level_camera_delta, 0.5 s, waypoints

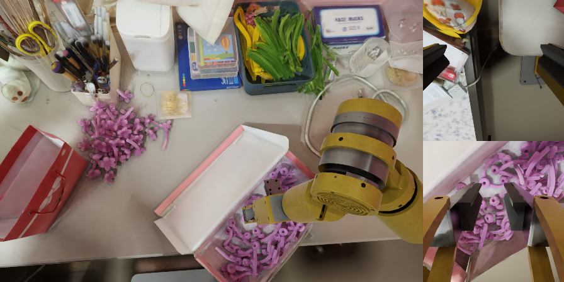R 148 667 38, 0 100 1, 99 0 16, 25. L -530 623 -25, 0 100 -3, 100 0 3, 91. Camera 774, 6 96 28, 100 -6 0

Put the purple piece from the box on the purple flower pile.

R480520491499500499499 L500500500
